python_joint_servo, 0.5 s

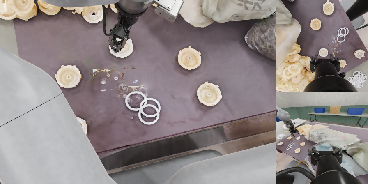R joints -131 51 109 124 49 -35 -53, 300 -428 234, 73 34 -59, 41 -91 -2, 88. L joints 127 74 -74 -97 -35 23 49, 460 80 47, 7 9 -99, -79 61 0, 58. Camera 49 193 844, 32 -14 -94, -25 -97 6
right.servo_j([-2.284, 0.891, 1.896, 2.156, 0.862, -0.607, -0.922])
right.gripper.move(0.088)
left.servo_j([2.219, 1.297, -1.288, -1.686, -0.613, 0.410, 0.853])
left.gripper.move(0.058)

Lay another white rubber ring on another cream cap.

left.servo_j([2.038, 1.393, -1.108, -2.016, -0.473, 0.132, 0.591])
left.gripper.move(0.060)
